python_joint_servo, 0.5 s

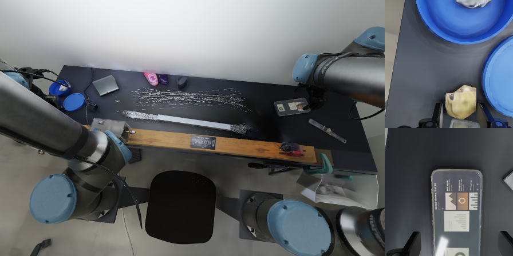R joints -95 -104 -118 -48 92 69, 479 -481 65, 0 0 -100, -97 -26 0, 87. L joints -31 -104 -127 -41 93 43, 333 620 16, -3 -1 -100, 27 -96 0, 43. Camera 49 -38 671, 38 3 -93, 10 -99 1
right.servo_j([-1.666, -1.813, -2.063, -0.830, 1.598, 1.209])
right.gripper.move(0.087)
left.servo_j([-0.545, -1.823, -2.214, -0.710, 1.623, 0.750])
left.gripper.move(0.043)

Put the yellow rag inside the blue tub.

right.gripper.move(0.088)
left.servo_j([-0.552, -1.839, -2.204, -0.704, 1.623, 0.742])
left.gripper.move(0.044)
